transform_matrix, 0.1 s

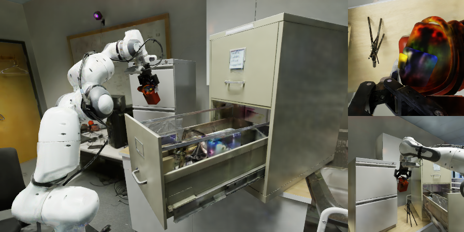R 652 138 481, 34 -3 -94, 11 99 0, 75. Camera -165 -553 590, 81 53 -24, 54 -84 -5
matrix: -0.935 0.106 0.339 0.652 0.101 0.994 -0.033 0.138 -0.341 0.003 -0.940 0.481; gripper: 0.075

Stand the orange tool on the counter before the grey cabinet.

matrix: -0.924 0.204 0.322 0.664 0.193 0.979 -0.068 0.201 -0.329 0.000 -0.944 0.439; gripper: 0.035
